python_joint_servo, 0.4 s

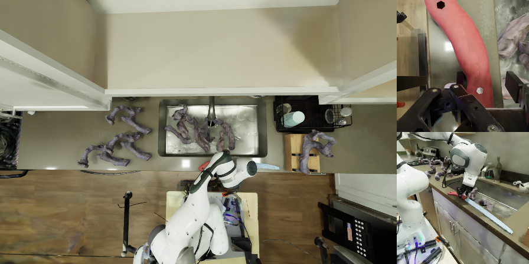R joints -73 -41 55 -155 56 103 36, 343 -10 19, 0 41 -91, 100 -1 0, 55. Camera 420 54 1150, 9 6 -99, 5 -100 -6
arm.servo_j([-1.269, -0.710, 0.957, -2.708, 0.973, 1.801, 0.631])
arm.gripper.move(0.055)

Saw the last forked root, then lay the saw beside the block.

arm.servo_j([-1.231, -0.809, 0.812, -2.630, 0.884, 1.620, 0.692])
arm.gripper.move(0.070)
